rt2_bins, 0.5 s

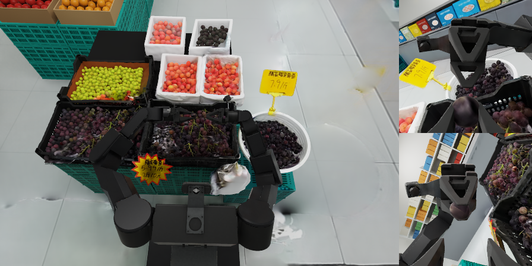R 490 -51 327, 2 100 -5, 41 -5 -91, 39. L 490 25 329, 5 -100 -5, -92 -2 -39, 19. Camera -103 1 1181, 51 -1 -86, 2 -100 2

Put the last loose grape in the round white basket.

0 126 140 132 136 129 131 152 126 123 133 123 123 121 215
